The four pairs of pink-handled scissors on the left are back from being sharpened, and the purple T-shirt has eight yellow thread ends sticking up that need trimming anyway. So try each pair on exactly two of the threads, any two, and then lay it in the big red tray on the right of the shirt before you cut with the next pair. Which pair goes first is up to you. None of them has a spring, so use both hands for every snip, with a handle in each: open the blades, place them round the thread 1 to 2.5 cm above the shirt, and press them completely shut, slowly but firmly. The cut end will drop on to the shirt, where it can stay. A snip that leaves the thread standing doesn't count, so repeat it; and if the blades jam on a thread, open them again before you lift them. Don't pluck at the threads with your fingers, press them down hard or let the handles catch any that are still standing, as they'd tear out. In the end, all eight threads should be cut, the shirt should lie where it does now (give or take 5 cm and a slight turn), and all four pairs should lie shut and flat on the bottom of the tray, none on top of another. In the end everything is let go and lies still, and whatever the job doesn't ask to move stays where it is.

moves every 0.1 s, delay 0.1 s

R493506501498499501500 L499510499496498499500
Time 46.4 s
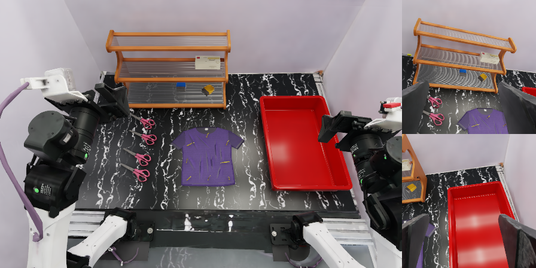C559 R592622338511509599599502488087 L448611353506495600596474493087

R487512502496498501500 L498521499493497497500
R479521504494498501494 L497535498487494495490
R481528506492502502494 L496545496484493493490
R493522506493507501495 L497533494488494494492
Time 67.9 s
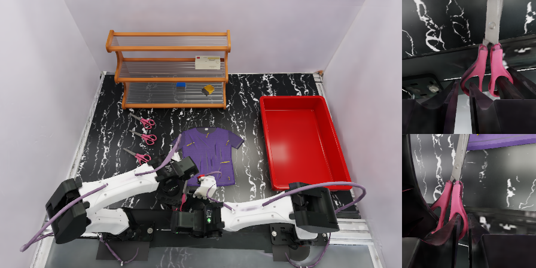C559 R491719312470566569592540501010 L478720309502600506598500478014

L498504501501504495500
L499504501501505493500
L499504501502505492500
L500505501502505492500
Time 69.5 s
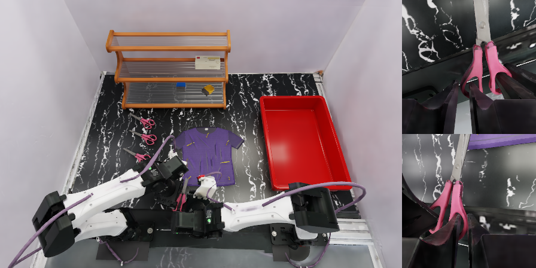C559 R491719312470566569592540501010 L479721310520598509594484468014

hold
hold
hold
L499500500500500500486
L500500500500500500486
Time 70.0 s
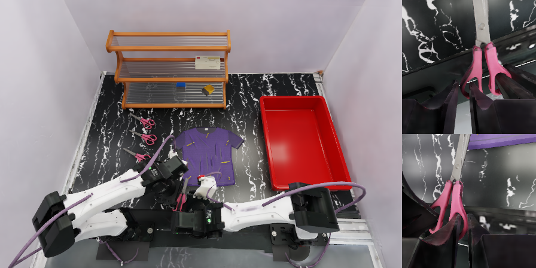C559 R491719312470566569592540501010 L479721310520598509593484468012

L500500500500500500492
L501499499500501500493
L501499499500501500493
hold
R501501501500499501492 L500501500
R501502500500497501492 L498502501500502500493
R502504500500495501492 L497504502500505500493
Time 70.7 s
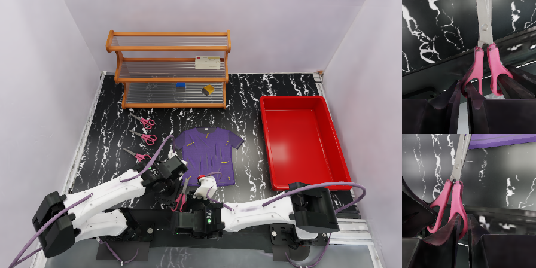C559 R491719312470566569592540502010 L478722310519598509594485469008

R504505500500493501492 L498505502500507499493
R506507500500490501492 L498507503500508499493
R506508500499488501492 L498509503499509499493
R506510501499486501492 L497511503499511499493
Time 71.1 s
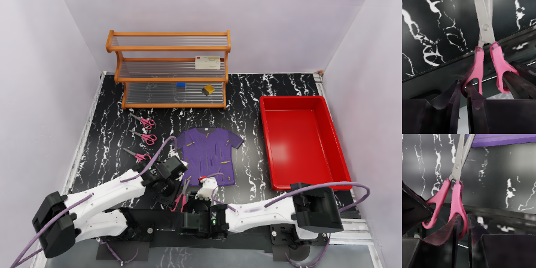C559 R491721311464564568590543507010 L477723311520598508591485462008

R506511501498484501492 L496512504499512499493
R505511500499484501492 L495512503499512500493
R504510500499485501492 L495511503499512500493
R503509500499486500492 L495510502499511501493
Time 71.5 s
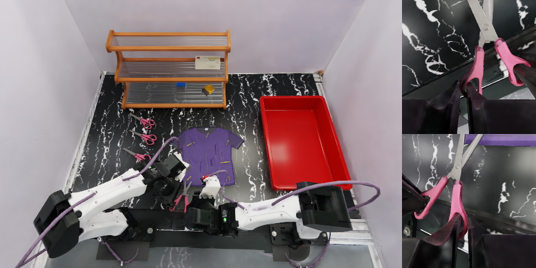C559 R493724312455563563588545518010 L477726312522597506587483453008

R502508500499487500492 L495509502499510501493
R502506499499489500492 L496508501499508501493
R502505499499490499492 L496506500499507500493
R502503499499492499492 L497505500499505500493
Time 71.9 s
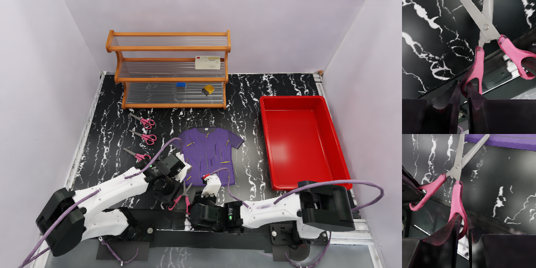C559 R494726313449562559585546525010 L476728313523597504583483447008

R501502500499494499492 L498503501499504500493
R502501502499495499492 L500502503
R503501505498496499492 L501502505
R503501509498496499492 L502502509
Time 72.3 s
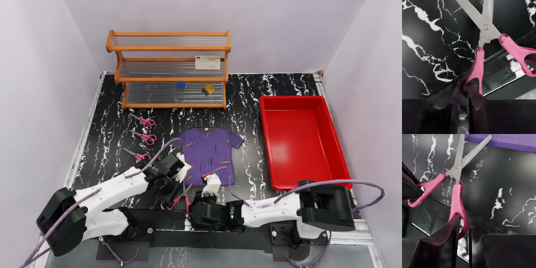C559 R494727313447562558584546528010 L475729314523597504581483444008

R504500512499497499492 L503501512
R504499513 L503499514
R503498513 L503498514
R503498511 L502498512
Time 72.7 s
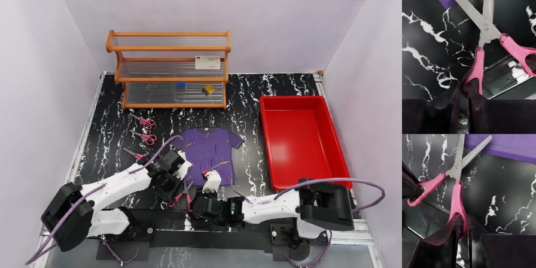C559 R495728316447563557585545528010 L476730317523597503581482444008

R503498510 L502498511
R503498510 L502498510
R502497509 L501497509
R502497507 L501497508
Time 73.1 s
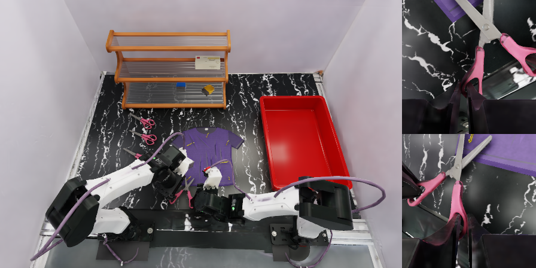C559 R496728319448563557585545528010 L477730320523597503581482444008

R502497506 L501497507
R501497504 L501497505
R501497503 L501497503
R501497502 L500497502
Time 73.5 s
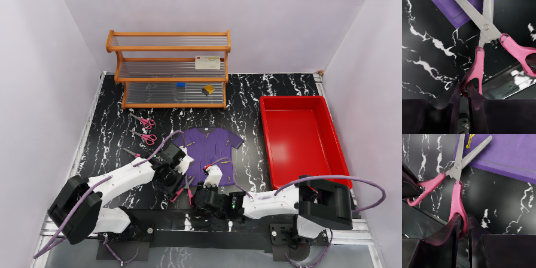C559 R496728321448564557585545528010 L477730321523597503581482444008

R501497502 L500497502
R501497501 L500497502
R501498501 L500497501
hold
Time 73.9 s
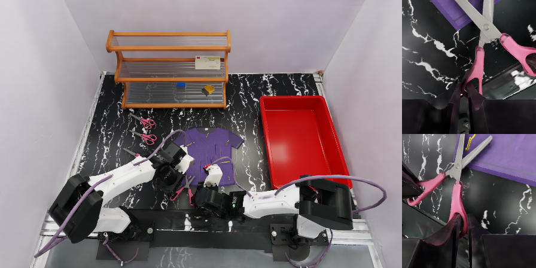C559 R496728321447563557585545528010 L477730322523597503580483443008

hold
hold
hold
hold
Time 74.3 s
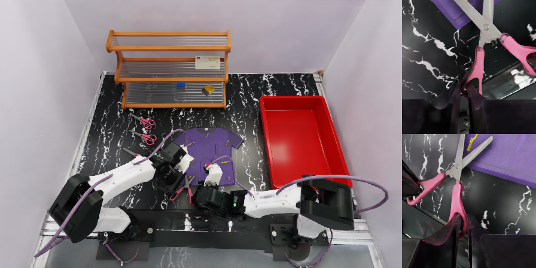C559 R496728321446563556584546529010 L477730322523597502580483443008

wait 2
R499500500500503500492 L501500499500497500493
R497500500500506500492 L501500499501495500493
R495500499500510499492 L502500497501492501493
R494499500500514499492 L503500496501489501493
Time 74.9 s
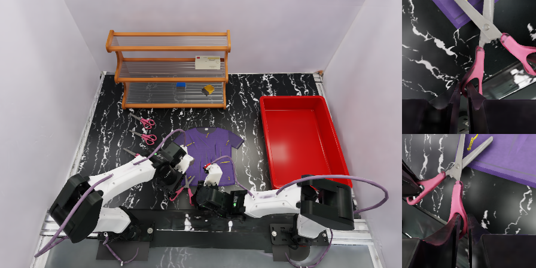C559 R496728321446563556584546529010 L477730322523597502581482444008

R492499500500516498492 L503500496502486502493
R492500500500517498492 L503500496503485503493
R492500501500517498492 L503500495503484503493
R492500500500517498492 L503501495503485503493
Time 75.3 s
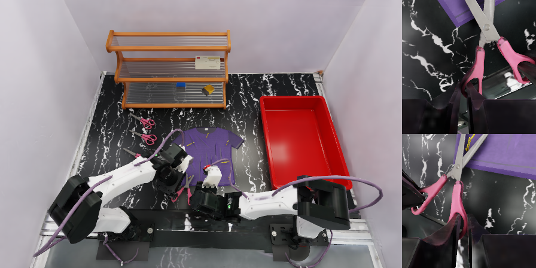C559 R495727321454565561588545519010 L478729321521598504587483453008

R492500500501517498492 L504501495503485502493
R492501500501517498492 L504502495503485502493
R493501500501517498492 L505502495503485502493
R493501500501517498492 L505502495503485502493
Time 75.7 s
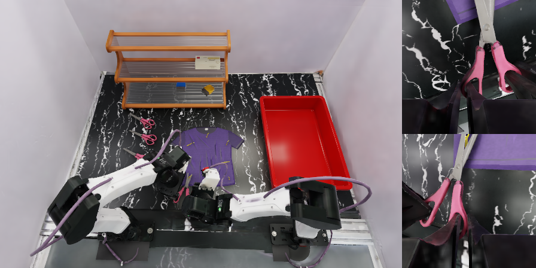C559 R493727320464566566590543507010 L479729320517598507593487465008

R494501501501513498492 L505502496502488501493
R495501501502510499492 L504502497502492500493
R497501502502507499492 L503501498502495499493
R498501502502505499492 L503502499503497499493
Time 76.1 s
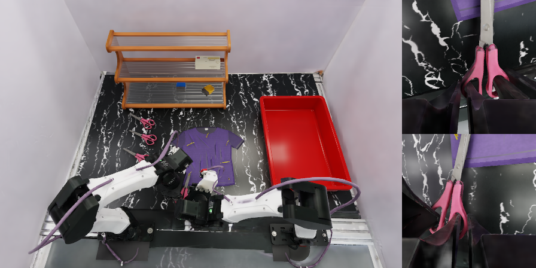C559 R492727320471567568591541498010 L480729319514599509596488475008

R498501502503505500492 L502501499503498499493
R498501502503504500492 L502502500503499499493
R498501502503504500492 L501502500
R498501502502504500492
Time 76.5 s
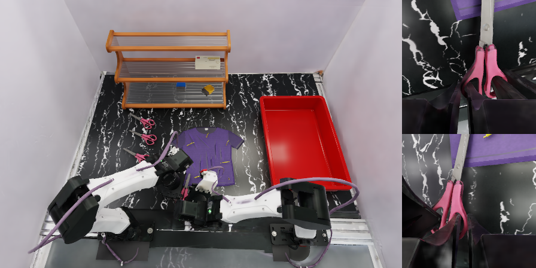C559 R492727320472567569591541497010 L481729318514599510596489476008

R499500503502503500492
R500499503 L502500501
R500499503 L503499501
L502500501
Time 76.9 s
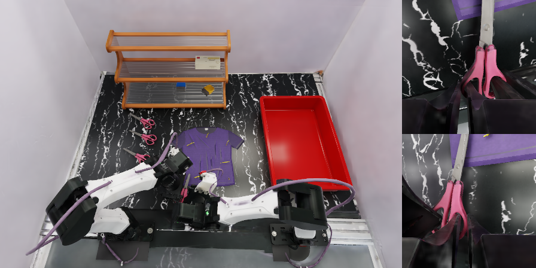C559 R491727320474566571591541496010 L481729318514598512596489476008

hold
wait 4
R498498498 L499498497
R498496495500499500492 L497497495500501500493
R497494491 L495494491500502500493
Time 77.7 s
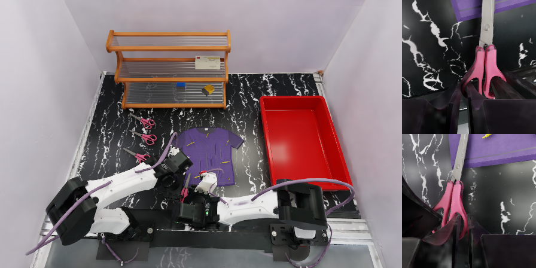C559 R491727320474566571591540496010 L481729319515598512596489476008

R495491487500497501492 L492492487500503500493
R500489485500494501492 L493490484499506500493
R505489483499491501492 L496489483498509500493
R517489486499486501492 L503490487498513500493
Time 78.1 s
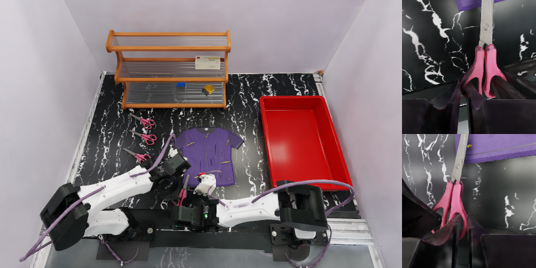C559 R490725318473564572591541497010 L479727316516598514596488474008

R527490489499483501492 L510490491497516499493
R533492490498480502492 L516492494497518499493
R536495492498479502492 L519496496497518500493
R535501493498479501492 L519502496498517501493
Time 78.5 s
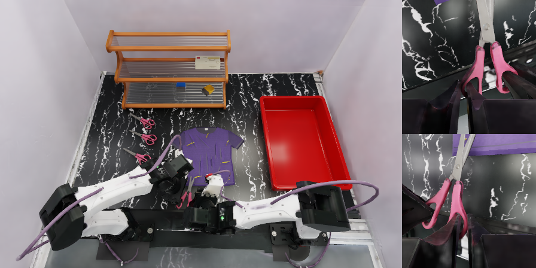C559 R498723315463564568590542509010 L484725314521597511592484464008

R533504493499481501492 L519505496498516502493
R528506493499483501492 L516507497499514502493
R525506494499485501492 L514508497499512503493
R521506494499487501492 L511508497499511503493
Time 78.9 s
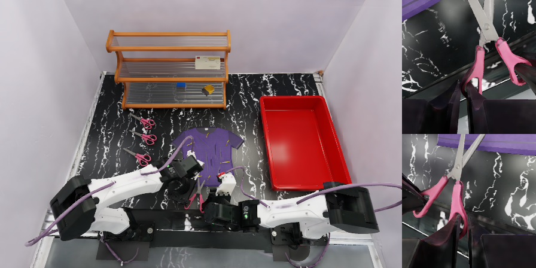C559 R508724314454564561588543521010 L491726313524597507588481455008

R517505494499488501492 L509507497500510503493
R513504495499490501492 L505506497500509504493
R510504495499491501492 L503505498500508504493
R507502496500493501492 L501503499500507504493
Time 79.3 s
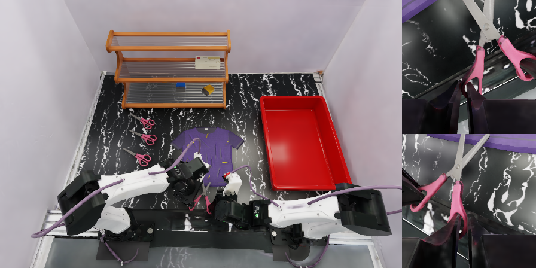C559 R513726313450564558586543526010 L495728313525597506586481452008

R505501498500494501492 L499502501500506504493
R504500501500494501492 L498502503500506504493
R503500503500495501492 L498502506500506503493
R504500507500495501492 L499502510500506503493
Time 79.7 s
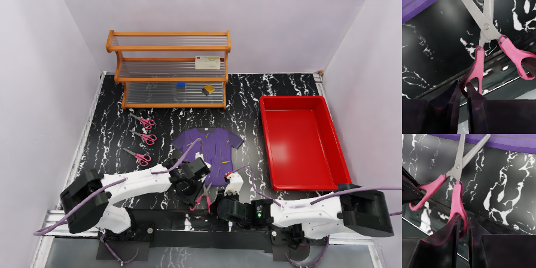C559 R514726313449565556586544528010 L496728313525597505585481451008

R504500510500495501492 L499501513500506503493
R505500512500496501492 L500501514500506503493
R504500510501496502492 L500501513500507503493
R504500507501495502492 L499501510499507503493
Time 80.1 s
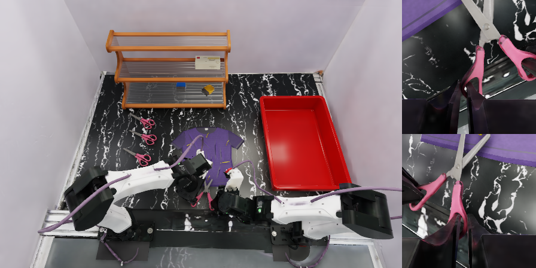C559 R515726317449565556586543528010 L497729317524597506585482451008

R503501506500495502492 L498502509499507503493
R503500506500495502492 L498501509499506503493
R503500505500495502492 L498501507499507502493
R503500503500495502492 L498501505498506502493
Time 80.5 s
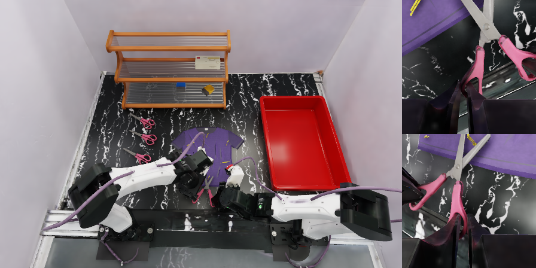C559 R516727320449565556586543528010 L497729320524597507585483451008

R502500502500495502492 L498501504498506502493
R502500500500496502492 L498501502498506502493
R502500499500496502492 L498501501498506502493
R501500497500496502492 L497501499498506502493
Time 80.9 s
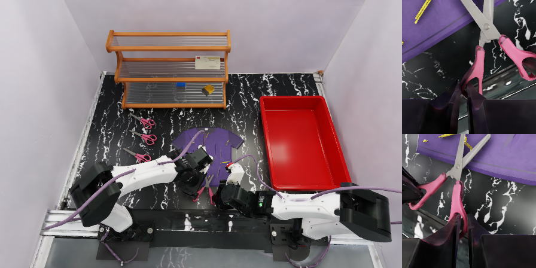C559 R516727321449565556586543528010 L498729321524597507585483450008

R501500497500496502492 L497500499498506502493
R501500497500496502492 L497500499498506502493
R501500497500496502492 L497501499498506502493
R501499497500496502492 L497500499498505502493
R500499498500497501492 L497500498498503502493
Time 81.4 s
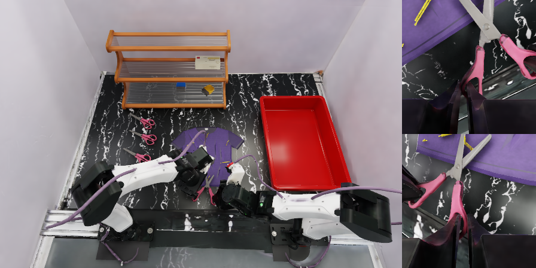C559 R516727321448565555585544529010 L498729321524597506583483448008

R499498498 L497500498
R498499499 L497500498
L498501499
hold
